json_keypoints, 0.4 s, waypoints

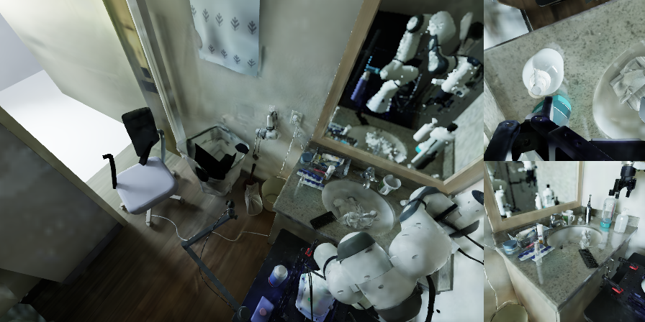R 335 -239 244, 0 0 -100, 32 95 0, 87. Camera -342 254 1229, 51 31 -80, 52 -86 0
{"arm": {"points": [335.6, -239.8, 363.6, 318.1, -290.1, 243.5, 352.3, -188.9, 243.7]}}

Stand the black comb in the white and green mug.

{"arm": {"points": [398.9, -169.3, 291.2, 353.6, -195.6, 170.7, 398.7, -98.8, 180.3]}}
